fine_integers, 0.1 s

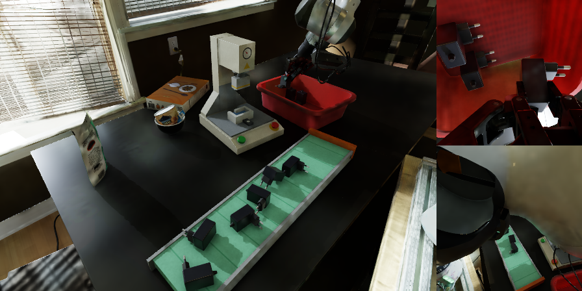R 579 -467 136, 48 4 -88, 42 87 27, 28. Camera 191 502 535, 51 -63 -59, -80 -60 -4
57882,-46747,13644,6646,25747,2256,2787

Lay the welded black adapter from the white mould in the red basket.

59460,-47823,10169,5035,25806,1078,45
